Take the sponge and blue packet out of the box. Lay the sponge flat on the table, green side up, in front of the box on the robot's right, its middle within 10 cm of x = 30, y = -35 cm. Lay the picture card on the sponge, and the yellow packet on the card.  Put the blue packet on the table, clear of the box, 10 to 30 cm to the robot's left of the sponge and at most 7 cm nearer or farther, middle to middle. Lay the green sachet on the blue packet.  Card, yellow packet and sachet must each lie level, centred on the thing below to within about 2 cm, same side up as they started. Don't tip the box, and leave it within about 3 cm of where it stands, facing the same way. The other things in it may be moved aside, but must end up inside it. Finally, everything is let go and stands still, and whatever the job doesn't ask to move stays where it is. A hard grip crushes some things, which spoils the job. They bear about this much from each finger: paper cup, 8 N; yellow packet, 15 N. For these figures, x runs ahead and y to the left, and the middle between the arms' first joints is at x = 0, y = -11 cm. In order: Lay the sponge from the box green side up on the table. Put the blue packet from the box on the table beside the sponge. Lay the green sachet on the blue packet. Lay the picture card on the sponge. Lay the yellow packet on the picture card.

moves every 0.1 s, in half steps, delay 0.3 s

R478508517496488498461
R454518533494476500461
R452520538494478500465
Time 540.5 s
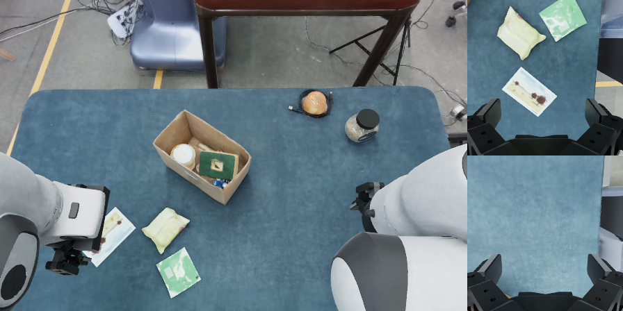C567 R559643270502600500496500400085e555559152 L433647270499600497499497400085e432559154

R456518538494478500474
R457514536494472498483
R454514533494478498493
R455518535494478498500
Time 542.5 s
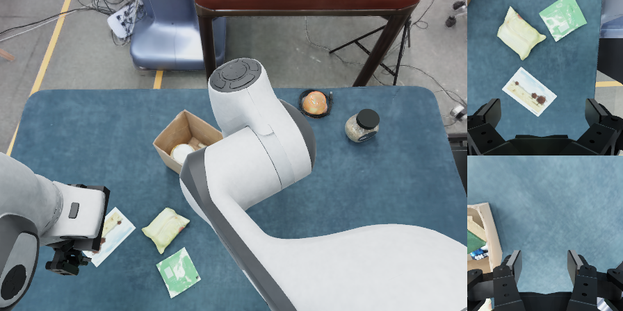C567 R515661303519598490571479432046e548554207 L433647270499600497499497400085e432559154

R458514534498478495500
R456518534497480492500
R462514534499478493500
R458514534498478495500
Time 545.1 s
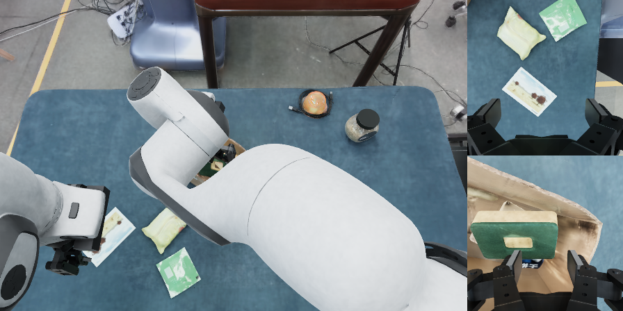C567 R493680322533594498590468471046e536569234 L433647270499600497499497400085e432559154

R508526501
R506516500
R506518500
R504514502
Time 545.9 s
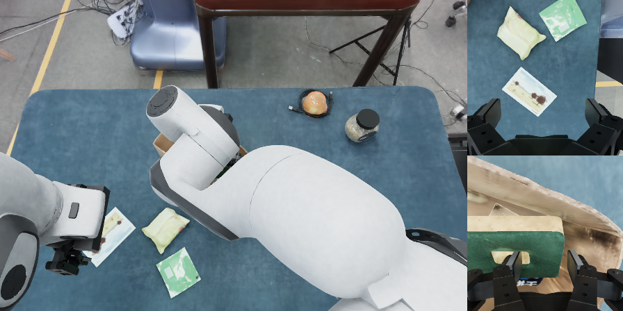C567 R497691322533594498590468471046e536571237 L433647270499600497499497400085e432559154

R502500501500500500483
R502500501500500500493
hold
hold
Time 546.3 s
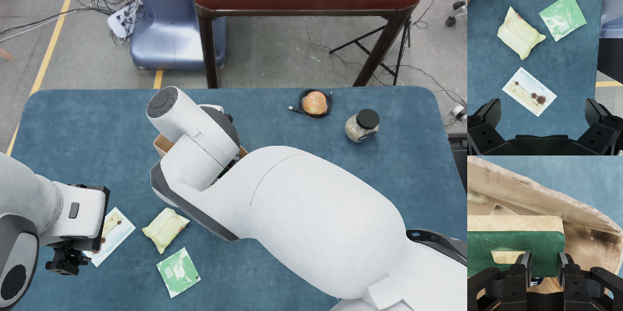C567 R496691322533595499590468471023e536571237 L433647270499600497499497400085e432559154

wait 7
R496476500
R493454501
R491436501
R491438501
R494444500494502504490
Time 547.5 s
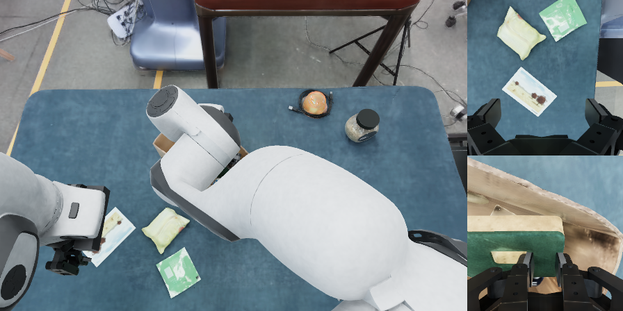C567 R496689322533595499591469471021e536571237 L433647270499600497499497400085e432559154

R493442497488502508490
R495436496480500518490
R497436497473500523490
R497438497469500528490
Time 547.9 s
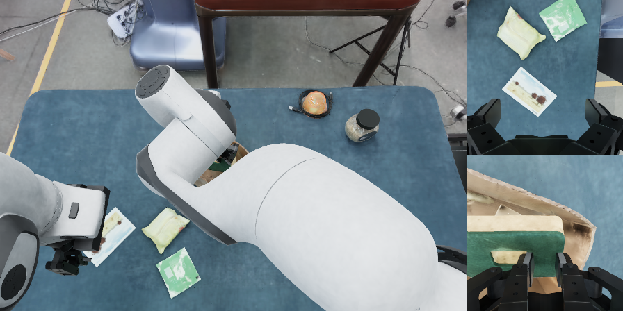C567 R495677323531595497591470472021e537568233 L433647270499600497499497400085e432559154

R496436498470500526490
R493464497480500516490
R494490498492500503490
R493508495
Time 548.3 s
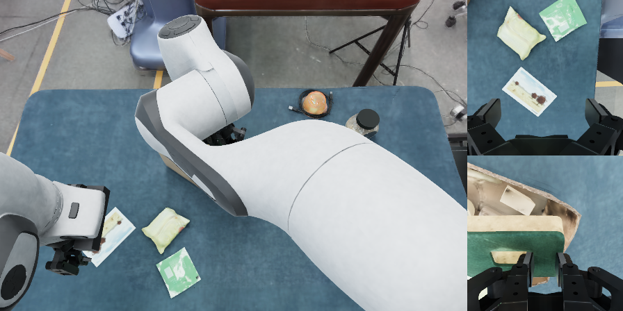C567 R495663322515597480595480476021e541567234 L433647270499600497499497400085e432559154

R494502498
R499496502
hold
hold
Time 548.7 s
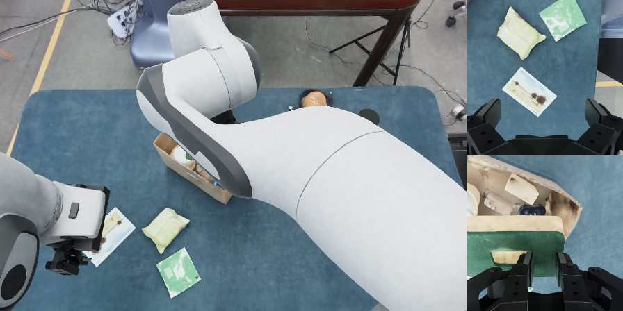C567 R494661322511596474596483477021e541569236 L433647270499600497499497400085e432559154

hold
hold
hold
R527500487498508504490 L508504508500508500460
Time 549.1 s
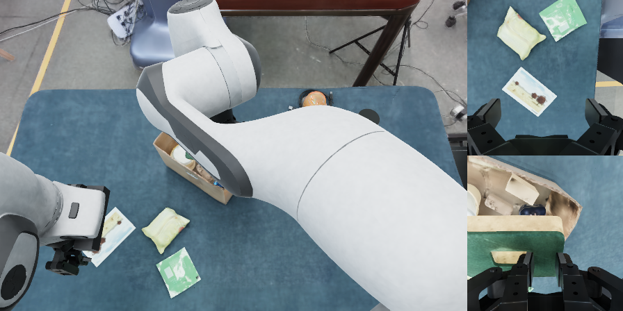C567 R494661322511596474596483477021e542568236 L433647270499600497499497400085e432559155

R554500475496516505490 L515506515501516498460
R568500467495520507490 L519508521503518499460
R561502469497518507490 L519506521503516499460
R552506468497518507490 L518506518502518496460
R556504469498518506490 L518508518502516496460
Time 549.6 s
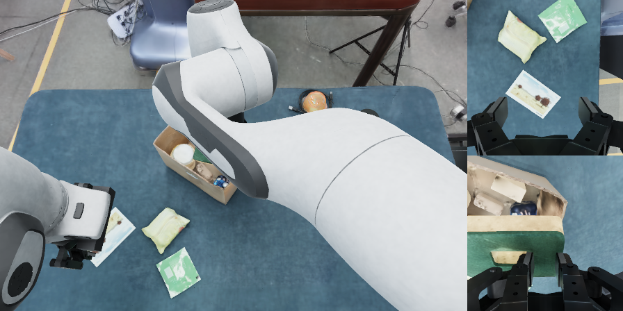C567 R501660319507595471594484470021e545566233 L435648272499600498492498400067e431558156

R559504468497518507490 L518508520502516496460
R556506465497518507490 L519508521501518498467
R555510467497518507490 L518506518501518498477
R555512467497518507490 L518506520502518496487
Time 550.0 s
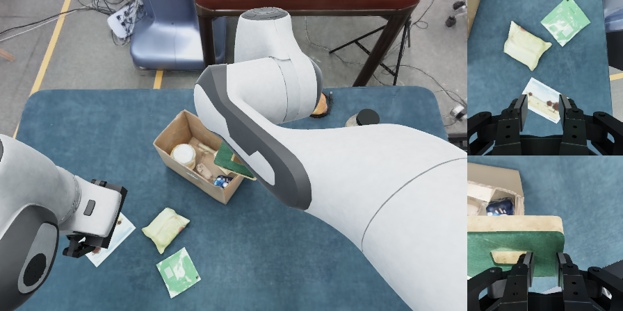C567 R513661313499595468590486458021e549561225 L438649276500600499480499402028e430557160

R554514464499518508490 L518506518502518496500
R553516466499516508490 L520506519502516496500
R551520465499516508490 L520508519501516498500
R548524463497518507490 L520508519502518496500
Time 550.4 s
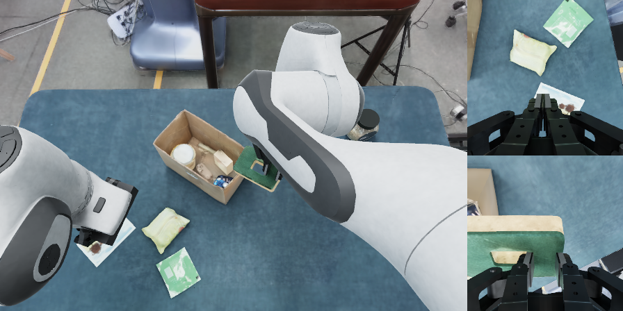C567 R525663306490593466583489446021e553557219 L442650279501600500467500406001e429555164

R548528463500518506490 L518506518502516496499
R546530463501516507490 L519506521502516496499
R541532463501516507490 L519508521499518497499
R539536464500516506490 L520508519499518497499
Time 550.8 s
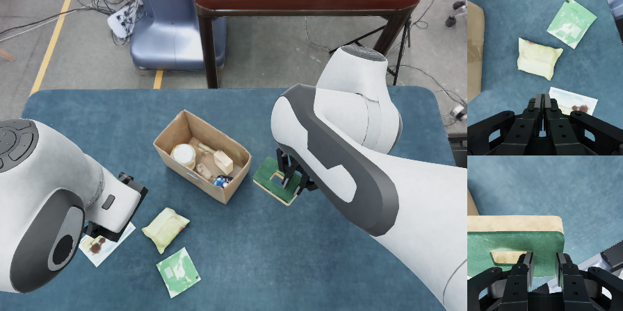C567 R536667299481592465576491436021e555555213 L445652283503600501455502411001e428554169

R541540465500514506490 L518508518502518496499
R536542465500514506490 L518506518502518496499
R534542464501514507490 L518506518500516496499
R534544466502514505490 L519508521499516497499
